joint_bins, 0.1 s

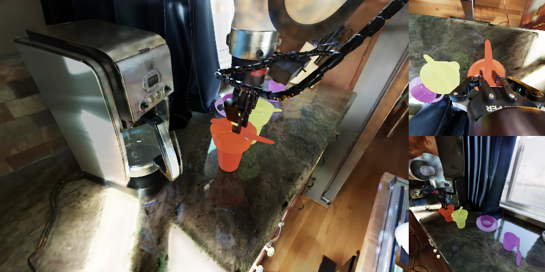R joints 5 -8 13 -136 2 129 10, 460 155 150, 0 1 -100, -11 99 1, 32. Camera 242 518 426, 55 -58 -60, -73 -68 0

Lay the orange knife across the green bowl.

128 128 128 128 128 128 128 94
